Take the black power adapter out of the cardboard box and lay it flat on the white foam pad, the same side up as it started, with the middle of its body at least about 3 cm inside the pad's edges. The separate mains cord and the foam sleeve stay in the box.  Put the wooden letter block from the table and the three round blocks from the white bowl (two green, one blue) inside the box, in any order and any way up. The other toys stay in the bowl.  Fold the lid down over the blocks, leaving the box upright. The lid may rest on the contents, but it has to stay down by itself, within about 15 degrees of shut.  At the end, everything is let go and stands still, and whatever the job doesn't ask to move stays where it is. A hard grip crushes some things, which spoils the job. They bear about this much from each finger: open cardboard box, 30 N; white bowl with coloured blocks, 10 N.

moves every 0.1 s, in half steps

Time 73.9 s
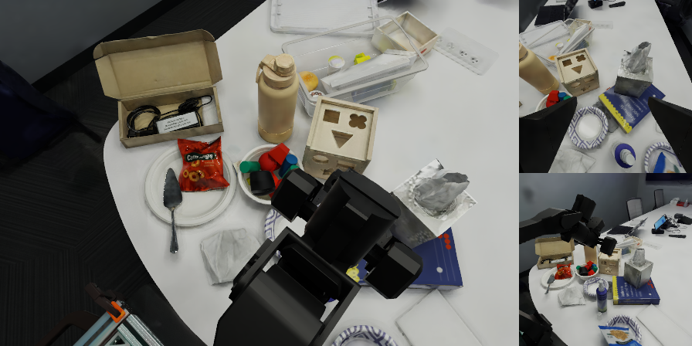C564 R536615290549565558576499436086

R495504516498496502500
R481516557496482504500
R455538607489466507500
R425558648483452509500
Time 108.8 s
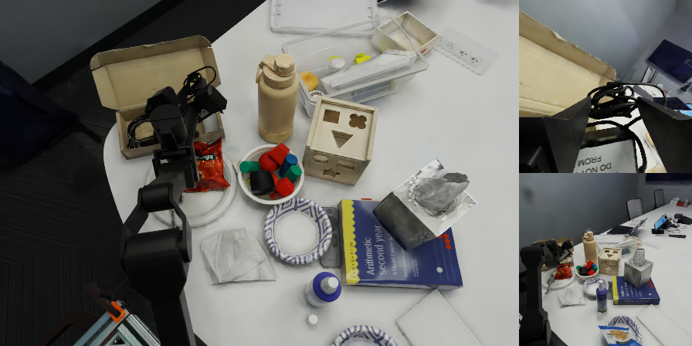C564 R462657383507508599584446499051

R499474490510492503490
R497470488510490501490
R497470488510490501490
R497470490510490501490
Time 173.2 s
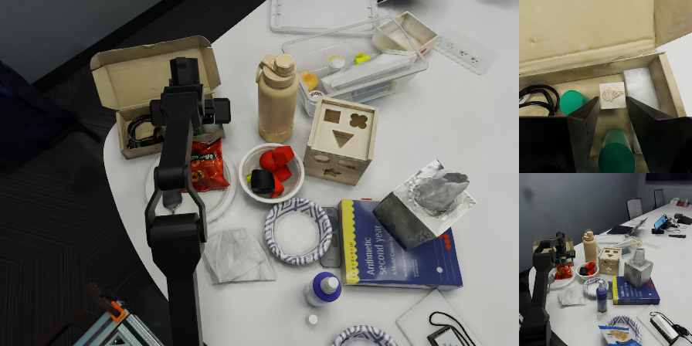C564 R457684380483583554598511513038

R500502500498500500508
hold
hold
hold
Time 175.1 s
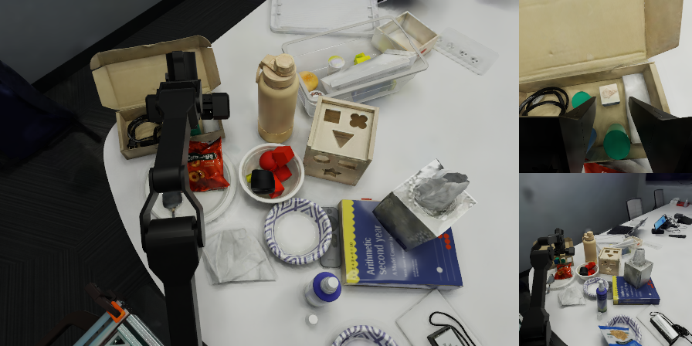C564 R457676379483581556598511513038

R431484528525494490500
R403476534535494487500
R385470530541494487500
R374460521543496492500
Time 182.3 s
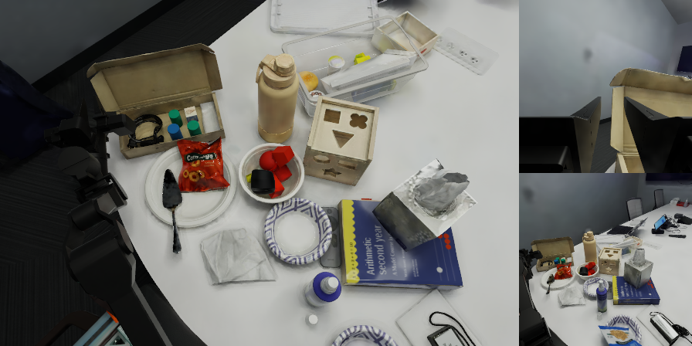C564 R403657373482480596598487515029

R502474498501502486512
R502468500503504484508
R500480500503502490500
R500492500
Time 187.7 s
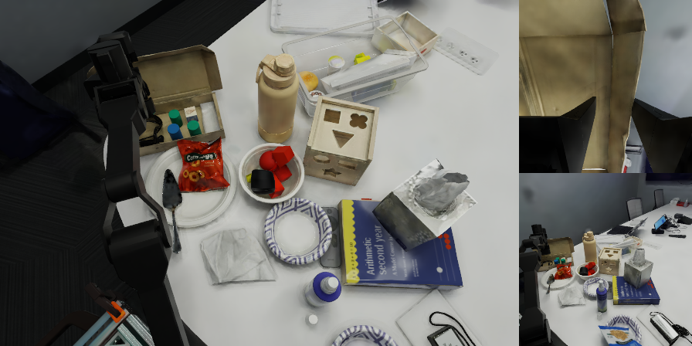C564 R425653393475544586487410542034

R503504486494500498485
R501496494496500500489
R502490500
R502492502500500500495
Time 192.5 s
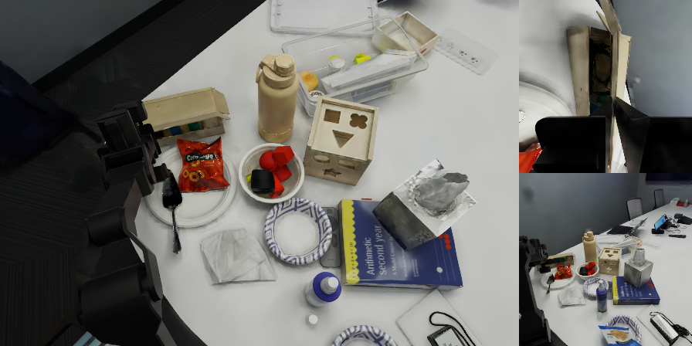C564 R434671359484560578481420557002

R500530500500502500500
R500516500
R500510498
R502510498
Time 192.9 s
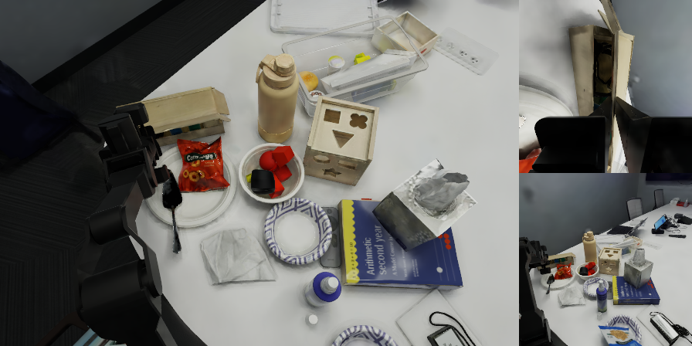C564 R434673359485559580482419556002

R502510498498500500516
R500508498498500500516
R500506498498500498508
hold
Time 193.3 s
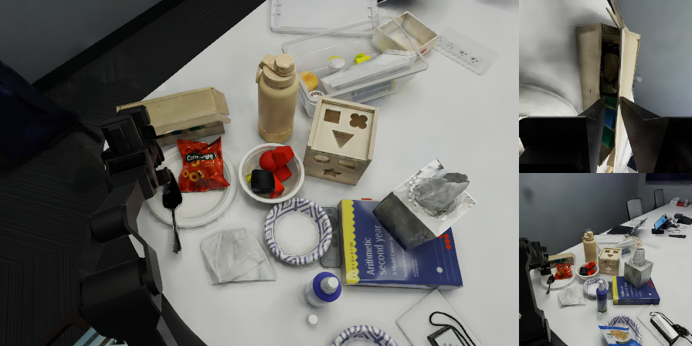C564 R435675358485560578482420558017

hold
hold
hold
hold
R501492490
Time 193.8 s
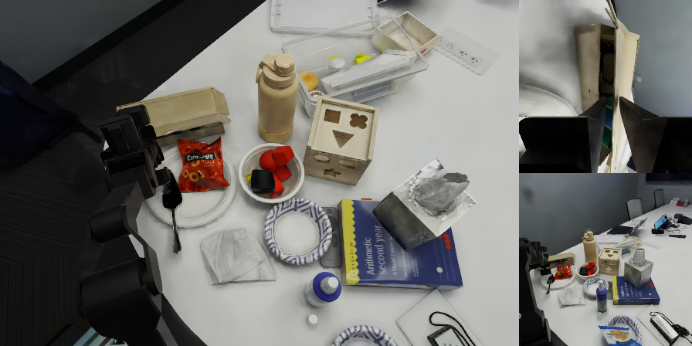C564 R435675358485560578482420558016

R504484480
R504482476
R506484476
R506488482
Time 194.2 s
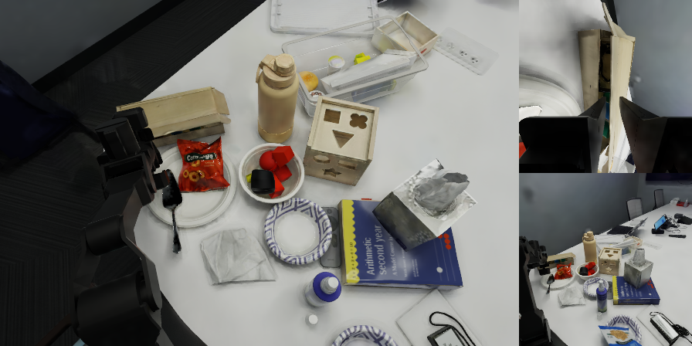C564 R435672355485560579481420557016

R503486488500500500521
R503478490500502500520
R503474490500502500510
R503472490
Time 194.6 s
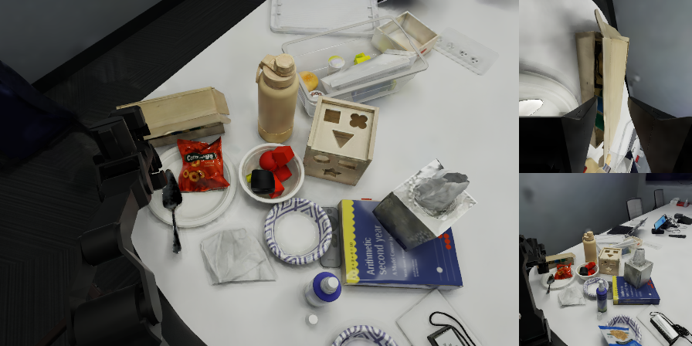C564 R436667352486560579482420557036

R505474488
R505472488
R502482494
R502482494498500500513
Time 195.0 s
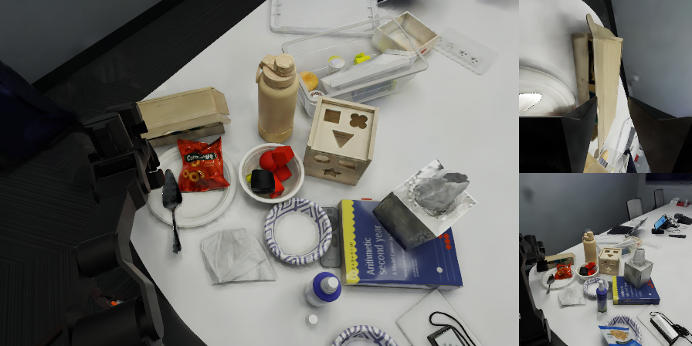C564 R436662351486560579481420557039

R503478492498500500513
R503472492500500500507
R503470492
R502480494
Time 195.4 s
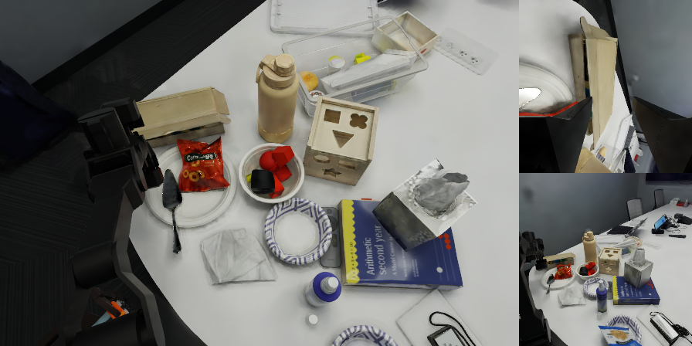C564 R437657349486560579481420557048

R500492498
hold
hold
hold
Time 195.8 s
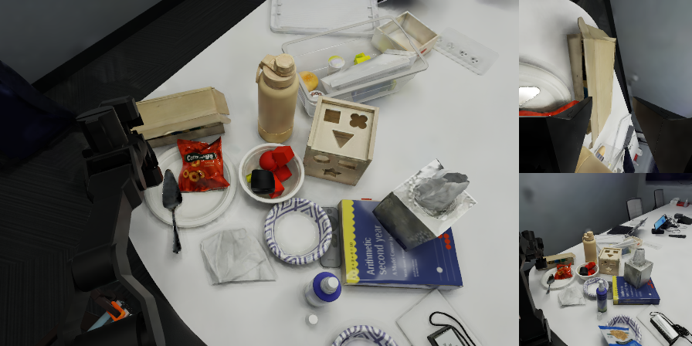C564 R437656349486560579481420557048

hold
hold
hold
hold
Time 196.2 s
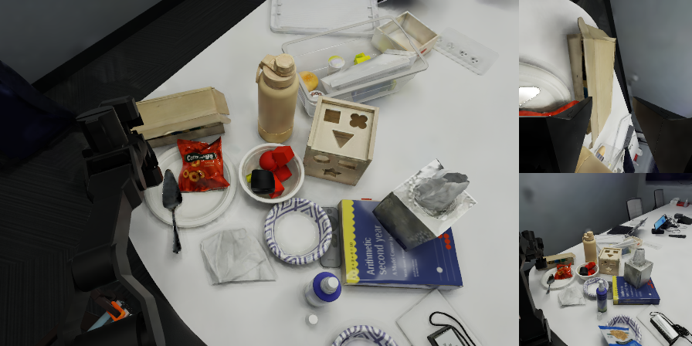C564 R437656349486560579482420557048

hold
hold
hold
hold
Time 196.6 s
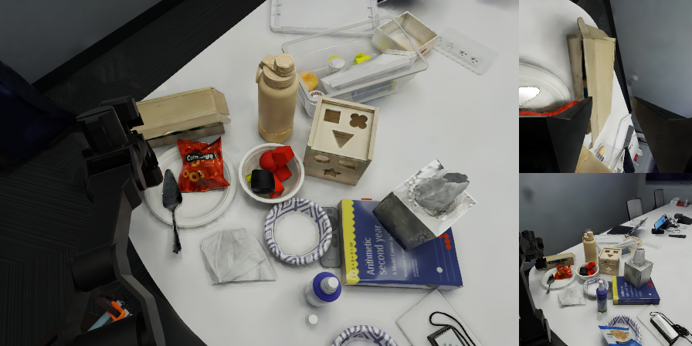C564 R437656349486560579482420557048

done
